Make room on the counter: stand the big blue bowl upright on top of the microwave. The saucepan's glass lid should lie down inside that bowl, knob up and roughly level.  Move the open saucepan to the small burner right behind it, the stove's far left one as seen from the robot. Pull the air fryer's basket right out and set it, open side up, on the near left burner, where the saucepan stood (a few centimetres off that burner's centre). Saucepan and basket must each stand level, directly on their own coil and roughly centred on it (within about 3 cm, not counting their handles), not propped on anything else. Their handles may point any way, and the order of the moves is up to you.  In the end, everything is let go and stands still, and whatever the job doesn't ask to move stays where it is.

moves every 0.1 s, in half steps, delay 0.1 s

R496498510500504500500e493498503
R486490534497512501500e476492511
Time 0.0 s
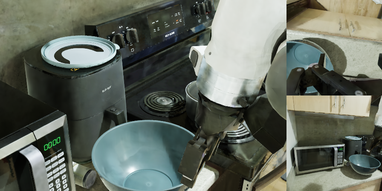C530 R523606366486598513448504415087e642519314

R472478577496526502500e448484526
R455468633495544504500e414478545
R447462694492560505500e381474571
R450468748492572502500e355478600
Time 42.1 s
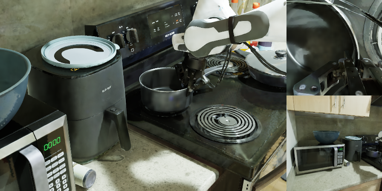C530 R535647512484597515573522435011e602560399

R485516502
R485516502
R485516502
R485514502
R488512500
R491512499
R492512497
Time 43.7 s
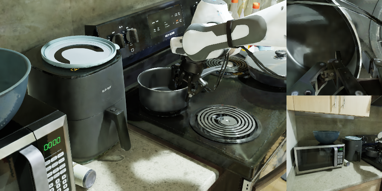C530 R532651512481597515572524435040e602562400

R522368466498510499537
R519358444493520500527
R504390419489532502518
R490428404486542503508
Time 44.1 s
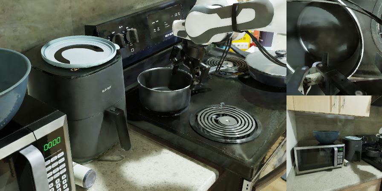C530 R530635512476596517566528431083e603556397

R483464397483548504500
R479482399485552505500
R475488406487554506500
R477488409488556507500
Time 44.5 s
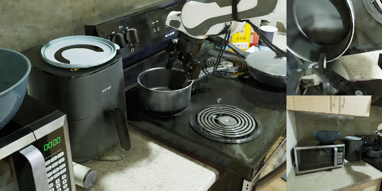C530 R523629500473595514547526416087e603548391

R479486411490556508500
R482482413491556506500
R486482415491556506500
R486480415490556505500
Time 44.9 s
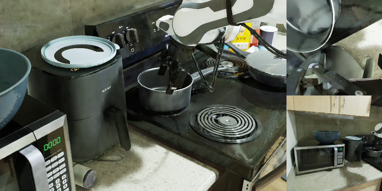C530 R513630490469594515521522405087e601542386

R486480418491556506500
R486480418490556508500
R485482419490556508500
R487482420490556508500
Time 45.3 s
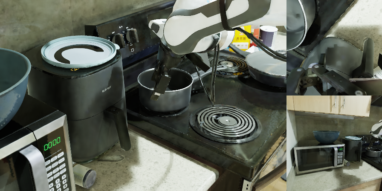C530 R504629479466593517493515401087e599538380

R487482420490556508500
R486480422492556509500
R486480425493554507500
R491482432494550506500
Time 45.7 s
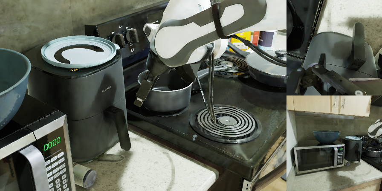C530 R496629469464591519466507406087e596535375

R500482445495542504500
R505486465497532501500
R508490484501524498500
R510492495502518497500
